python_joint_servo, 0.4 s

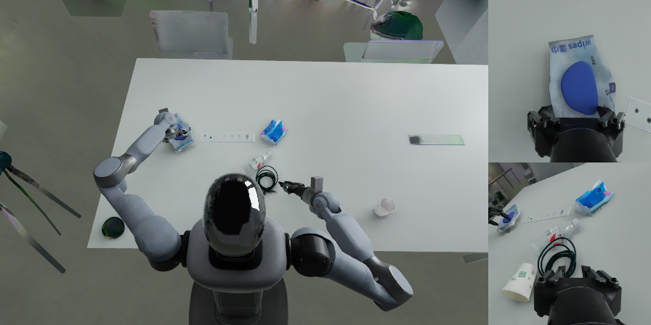R joints -84 36 27 120 73 -33 5, 407 -199 65, 59 49 -64, 28 -87 -40, 32. L joints -13 -46 59 -63 -135 37 -49, 661 346 29, 32 5 -95, 34 -94 6, 91. Camera -178 -23 1343, 47 1 -88, 2 -100 0
right.servo_j([-1.468, 0.623, 0.469, 2.093, 1.271, -0.582, 0.083])
right.gripper.move(0.032)
left.servo_j([-0.233, -0.808, 1.022, -1.098, -2.355, 0.638, -0.858])
left.gripper.move(0.091)

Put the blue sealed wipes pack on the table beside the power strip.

left.servo_j([-0.198, -0.824, 1.033, -1.071, -2.320, 0.616, -0.811])
left.gripper.move(0.082)
